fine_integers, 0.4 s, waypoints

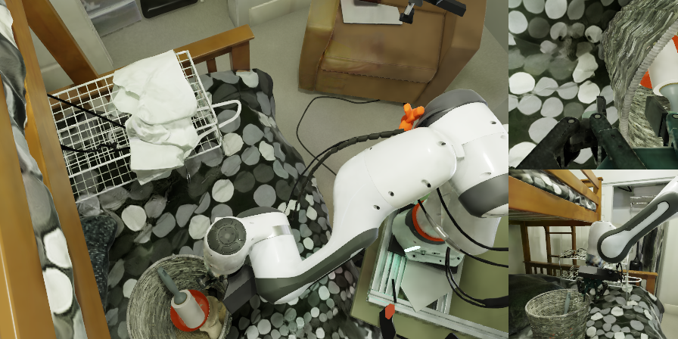R 492 350 275, 6 12 -99, 50 86 13, 44. Camera 375 421 1291, 13 -34 -93, -94 -35 0
49240,34960,27463,8082,29954,2008,4363

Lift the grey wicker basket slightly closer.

49396,35186,25519,8085,29909,2028,4375
